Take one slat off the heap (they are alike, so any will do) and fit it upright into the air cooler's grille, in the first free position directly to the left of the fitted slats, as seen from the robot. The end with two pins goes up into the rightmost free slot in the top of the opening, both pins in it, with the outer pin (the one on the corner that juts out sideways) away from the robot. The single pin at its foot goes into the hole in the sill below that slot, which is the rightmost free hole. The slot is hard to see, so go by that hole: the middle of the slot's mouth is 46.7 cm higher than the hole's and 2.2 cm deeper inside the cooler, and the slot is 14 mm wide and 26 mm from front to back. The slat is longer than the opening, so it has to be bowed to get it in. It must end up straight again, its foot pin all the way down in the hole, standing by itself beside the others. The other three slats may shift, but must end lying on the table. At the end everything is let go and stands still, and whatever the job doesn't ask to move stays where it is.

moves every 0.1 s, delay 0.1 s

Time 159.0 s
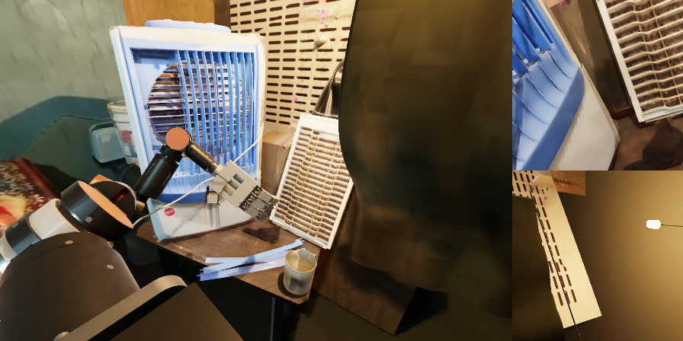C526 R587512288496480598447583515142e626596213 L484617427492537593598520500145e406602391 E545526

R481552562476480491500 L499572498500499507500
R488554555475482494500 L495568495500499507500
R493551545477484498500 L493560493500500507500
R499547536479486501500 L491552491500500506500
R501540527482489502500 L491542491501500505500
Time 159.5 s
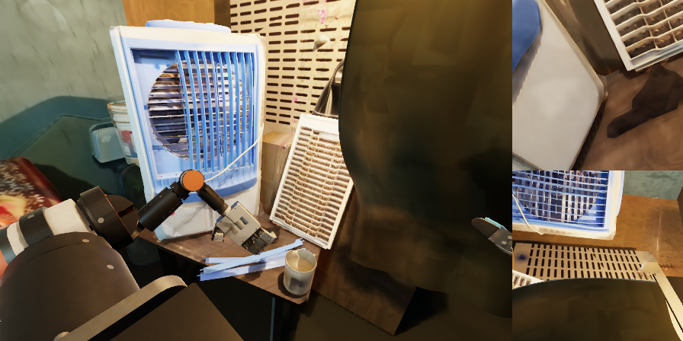C526 R580541316460526588460581457142e625596214 L482652425487534593595532502144e402616381 E545526

R503532520486493502500 L492534492501500505500
R502522513491495502500 L494522494
R502512508494497501500e496506501 L496513496500501501500
R500506503497498501500e497506500 L498506498
hold
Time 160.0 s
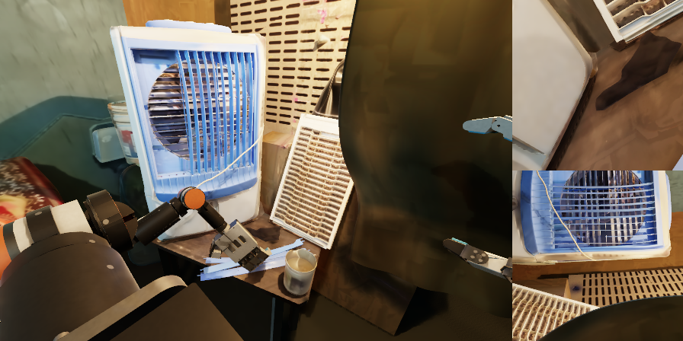C526 R581551322451538579462571441142e624597214 L479662423486532594593536501144e400620376 E545526

hold
hold
hold
L502503503
L504506505
L506510507
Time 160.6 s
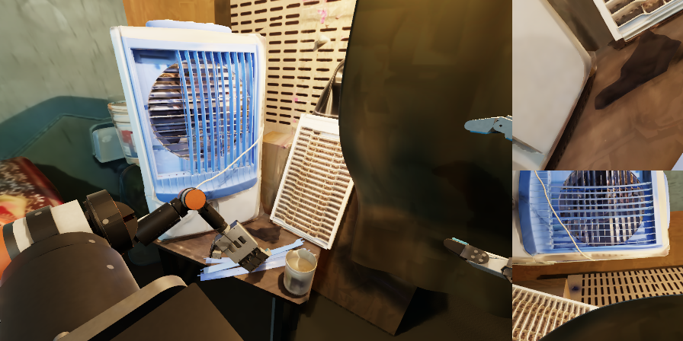C526 R581551322451538578462571441142e624598214 L480664424486532594593536501144e401621376 E545526

L508514510
L507514507
L505513503
L503511499
L502508496
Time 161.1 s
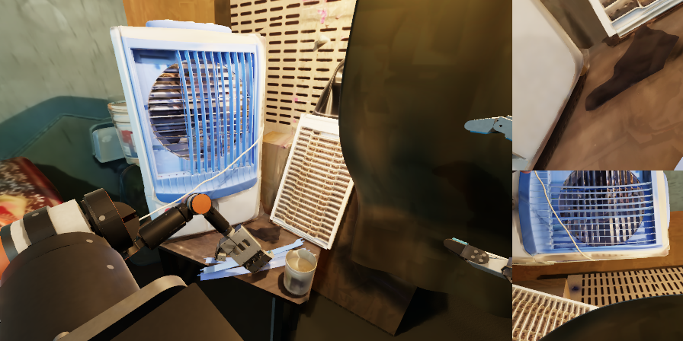C526 R581551322451538578462571441142e624598214 L483671427486532594593536501143e405623375 E545526

L500506496
L500505497
L499503498
L499501499
hold
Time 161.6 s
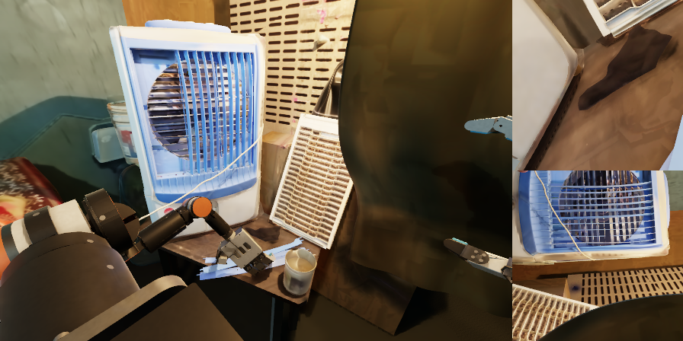C526 R581551322451538578462571441142e624598214 L483672425486532594593536501141e404624374 E545526

hold
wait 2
L498500497
L496500495
L493501491
L491501487
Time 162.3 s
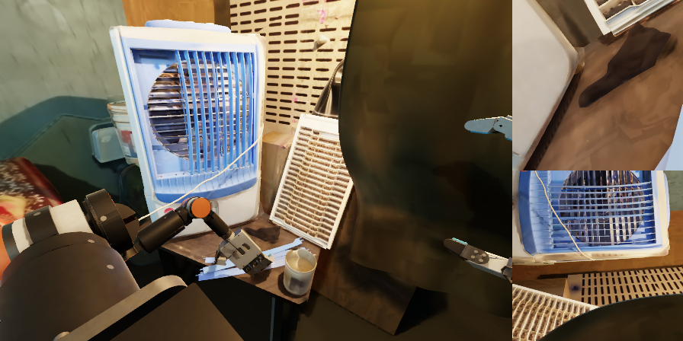C526 R581551322451538578462571441142e624598214 L482672423486532594593536502141e402624373 E545526

L490501485
L491501484
L492501487
L493501489
L496498494
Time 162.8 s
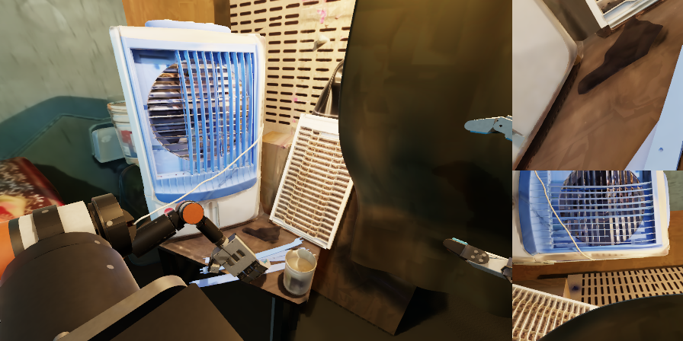C526 R581551322451538578462571441142e624598214 L477672416486532594593536502141e396624371 E545526

L497496499
L498490502
L499485503e498488511
L500488502e498489510
L500492501
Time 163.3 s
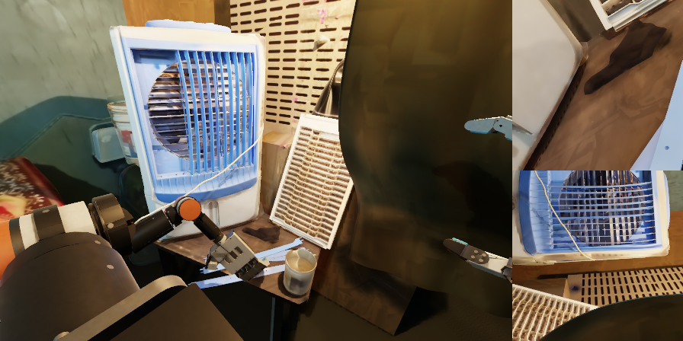C526 R581551322451538578462571441142e624598214 L476667416486532594593536502143e394621373 E545526

L500496501
L500499501
L500499500
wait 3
L499501495500501504493
L498502490501503507493
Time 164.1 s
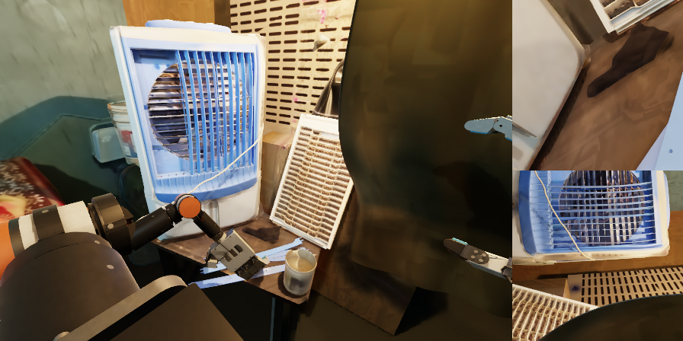C526 R581551322451538578462571441142e624598214 L476666415485532594592539501139e396620375 E545526

L498503483503506513491
L496506476503508518490
L497506470504512523484
L495509464505513528484
L499512469506514528483e550506498
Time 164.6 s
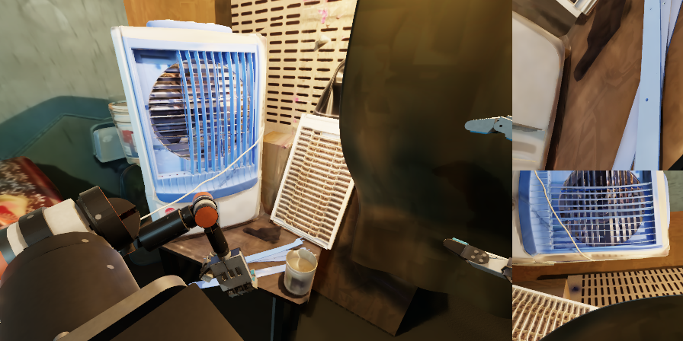C526 R581551322451538579462571441142e624598214 L472670401492521597568573491105e411621376 E545526

L500517475506514529482e549505494
L500523484505514529482
L501527490505514529481
L500527493505512528483
L501527495504511525484
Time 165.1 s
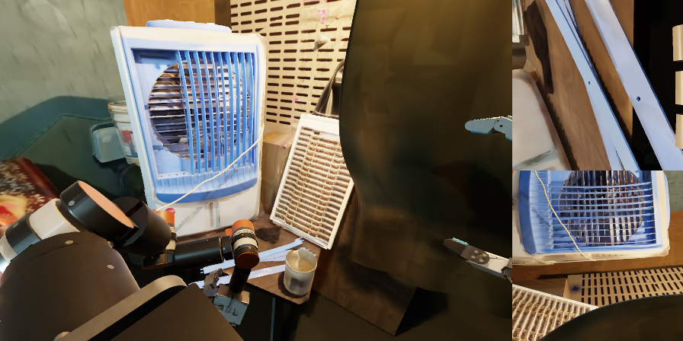C526 R581551322451538579462571441142e624598214 L471684393509510599514598489048e436626369 E545526

L501527499503509520489
L502528503503507516488
L502522510502504509495
L503516515500501503500
L503510519
